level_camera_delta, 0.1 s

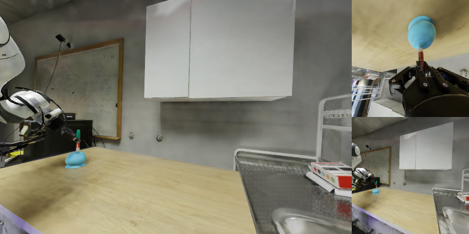R -591 172 750, 60 71 37, -53 0 85, 18. Camera 325, 0 1 100, 100 -3 0

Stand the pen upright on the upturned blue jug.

R490495497501504499482
